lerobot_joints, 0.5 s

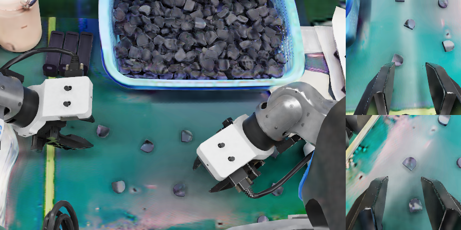R joints -56 -35 60 -24 7 41 65, 153 18 52, -32 46 -83, 85 53 -3, 35. L joints -24 66 -18 17 -22 -11 -82, 220 185 49, -6 -73 -68, -100 5 4, 34. Camera -4 201 718, 34 -19 -92, -6 -98 18
{"right_j1.pos": -55.5, "right_j2.pos": -35.5, "right_j3.pos": 59.8, "right_j4.pos": -24.4, "right_j5.pos": 7.1, "right_j6.pos": 41.1, "right_j7.pos": 64.9, "right_grip.pos": 43, "left_j1.pos": -23.8, "left_j2.pos": 66.4, "left_j3.pos": -18.3, "left_j4.pos": 17.4, "left_j5.pos": -22.0, "left_j6.pos": -10.7, "left_j7.pos": -81.9, "left_grip.pos": 42}

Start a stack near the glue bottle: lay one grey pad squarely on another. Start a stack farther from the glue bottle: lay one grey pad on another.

{"right_j1.pos": -60.9, "right_j2.pos": -31.1, "right_j3.pos": 64.0, "right_j4.pos": -18.5, "right_j5.pos": 4.8, "right_j6.pos": 34.7, "right_j7.pos": 68.7, "right_grip.pos": 42, "left_j1.pos": -31.8, "left_j2.pos": 66.7, "left_j3.pos": -26.5, "left_j4.pos": 22.2, "left_j5.pos": -21.6, "left_j6.pos": -15.7, "left_j7.pos": -83.4, "left_grip.pos": 42}
